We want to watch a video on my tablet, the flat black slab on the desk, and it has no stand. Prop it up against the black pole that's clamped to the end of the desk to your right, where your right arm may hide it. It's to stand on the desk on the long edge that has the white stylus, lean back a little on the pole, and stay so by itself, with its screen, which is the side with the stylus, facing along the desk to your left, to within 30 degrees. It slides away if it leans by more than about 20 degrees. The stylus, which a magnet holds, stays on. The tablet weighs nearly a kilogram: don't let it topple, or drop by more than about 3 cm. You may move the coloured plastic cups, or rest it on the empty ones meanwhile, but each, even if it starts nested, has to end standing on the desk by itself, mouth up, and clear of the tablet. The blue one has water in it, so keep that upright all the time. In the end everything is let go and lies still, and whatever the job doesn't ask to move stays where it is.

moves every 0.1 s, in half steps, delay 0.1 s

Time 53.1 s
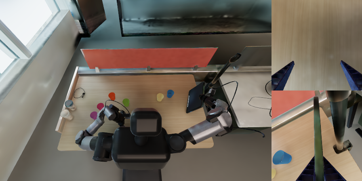C557 R656766405507560579591529471014e620679310 L472797349546589502504500400103e400744300

R499492507
R497490509
R497490509
R497490509
R497490509
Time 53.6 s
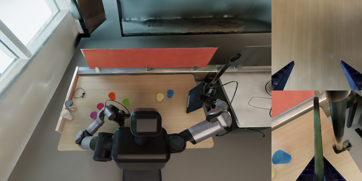C557 R656767405507561579591528471014e620679311 L472797349546589502504500400103e400744300

R499492507
R500496503
hold
hold
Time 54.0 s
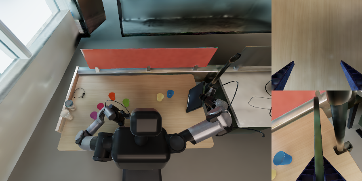C557 R656765406506560580591529471014e620679311 L472797349546589502504500400103e400744300

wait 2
R506500503500500497490
R510502507499500496490
R514502508498502493490
R513500507498502493490
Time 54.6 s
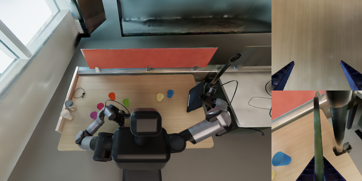C557 R657765407508560580592527471014e619679312 L472797349546589502504500400103e400744300

R514502505497500494490
R513502507497500494490
R517504503497500494490
R517506503497500494490
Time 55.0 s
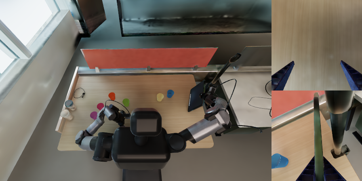C557 R659765409510560579593524471014e619679314 L472797349546589502504500400103e400744300

R517504505498500493490
R517502505498502493490
R516500507498502493490
R516500507497500494490
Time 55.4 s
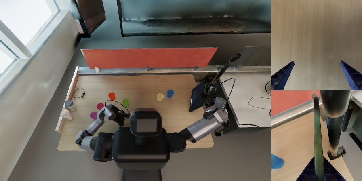C557 R662766410512561579594519471014e618681316 L472797349546589502504500400103e400744300

R517502505497500494490
R516502501497500494490
R511510497
R506514497
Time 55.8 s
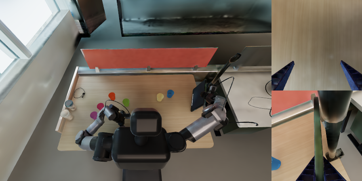C557 R664766411514561578594517471014e617682318 L472797349546589502504500400103e400744300

R504516499
R504514501
R503510500
R503512497
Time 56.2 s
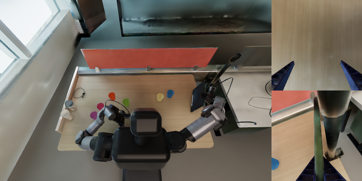C557 R664769411514561578594516471014e617684319 L472797349546589502504500400103e400744300

R504514499
R504520496
R500524494
R498524490
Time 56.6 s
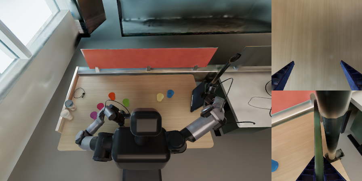C557 R665770413514560579594517470014e617686320 L472797349546589502504500400103e400744300

R498522487
R501518487
R501516487
R500516489
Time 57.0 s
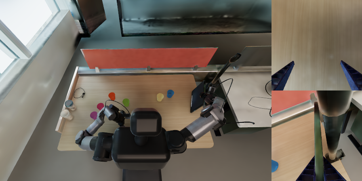C557 R664770413514560579594517471014e617686320 L472797349546589502504500400103e400744300

R500518489
R500518489
R500516489
R500500500500500500490
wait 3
R500502497500500500540
R501502499500500500540
R500504497499500499534
R500504497499500499514
R500504497
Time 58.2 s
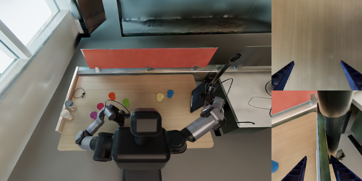C557 R664770413514559579594517471053e617686320 L472797349546589502504500400103e400744300

R503502497
hold
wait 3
R497490492
R494480483
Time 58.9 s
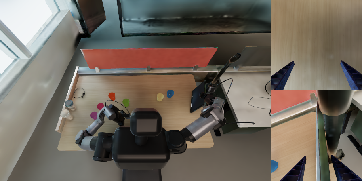C557 R664770412514559579594517471055e617685319 L472797349546589502504500400103e400744300

R490470473
R487466468
R484456462
R481452456
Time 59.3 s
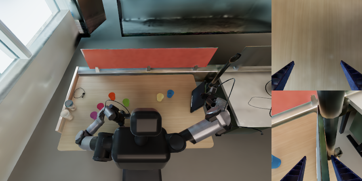C557 R663763407514559579594516471055e619678311 L472797349546589502504500400103e400744300

R481452459
R486470475
R486470478
R491478477
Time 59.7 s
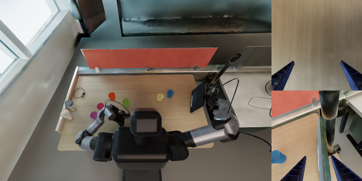C557 R660755400514559579594517471055e621671300 L472797349546589502504500400103e400744300

R497488489
hold
hold
hold
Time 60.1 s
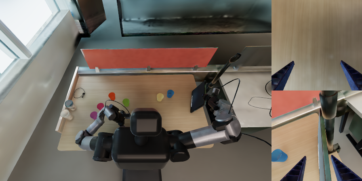C557 R659753398514559579594517471055e620669298 L472797349546589502504500400103e400744300

hold
hold
hold
hold
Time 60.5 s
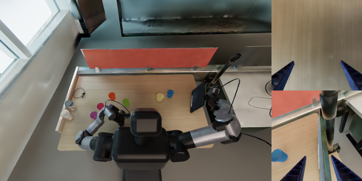C557 R659753398514559579594517471055e620669298 L472797349546589502504500400103e400744300

hold
hold
hold
hold
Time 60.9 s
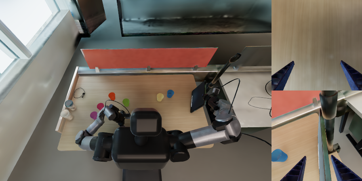C557 R659753398514559579594517471055e620669298 L472797349546589502504500400103e400744300

hold
hold
hold
hold
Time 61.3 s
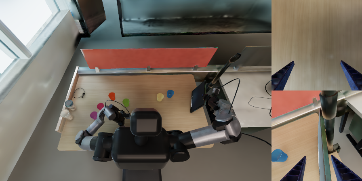C557 R659753398514559579594517471055e620669298 L472797349546589502504500400103e400744300

done
